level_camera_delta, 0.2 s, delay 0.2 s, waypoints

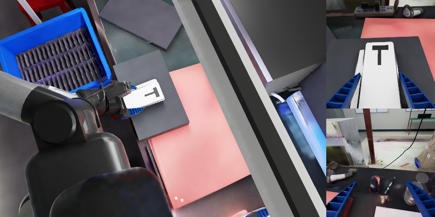R 353 913 -87, 83 29 47, 49 1 -87, 102. L -96 1005 340, 75 60 27, 35 -2 -94, 79. Camera 1158, 0 96 29, 100 0 0

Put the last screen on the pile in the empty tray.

L494510513500500500481
